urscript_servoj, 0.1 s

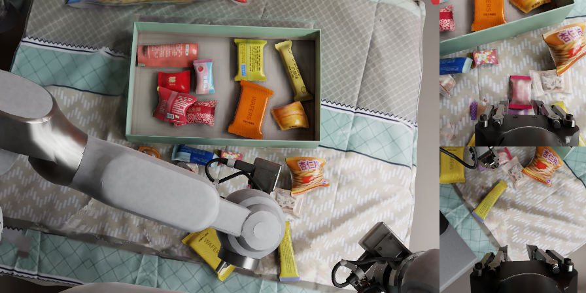R joints 30 19 -126 126 67 -28 19, 194 -254 94, 10 14 -99, 80 -60 0, 31. L joints 8 -80 82 -94 -126 -4 -69, 277 -65 11, 20 -3 -98, -17 -98 0, 39. Camera 120 -30 1170, 22 3 -97, 14 -99 0
servoj([0.5245, 0.3382, -2.1945, 2.1910, 1.1662, -0.4929, 0.3264]) # right
rq_move(165) # right
servoj([0.1338, -1.3911, 1.4392, -1.6368, -2.2078, -0.0675, -1.1972]) # left
rq_move(141) # left

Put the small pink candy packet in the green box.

rq_move(162) # right
rq_move(148) # left
